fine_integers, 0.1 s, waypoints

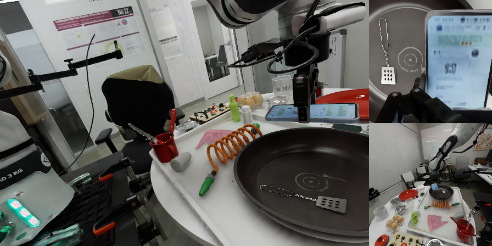R 613 -220 134, -2 2 -100, 90 43 -1, 79. Camera 237 -474 333, 31 89 -34, 87 -41 -28
61329,-22019,13390,-16682,-26341,-74,7899

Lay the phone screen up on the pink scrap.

60786,-20063,13387,-19122,-24916,9,3837
